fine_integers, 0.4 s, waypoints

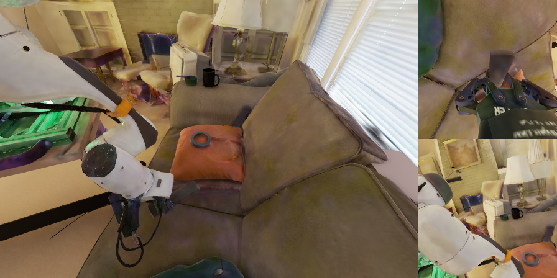R 315 -442 124, 24 13 -96, -31 95 5, 51. Camera 355 -744 685, 28 68 -68, 93 -37 1
31462,-44215,12353,-4448,28409,1270,5134

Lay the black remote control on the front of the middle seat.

26824,-49483,7935,-4675,27529,636,1164
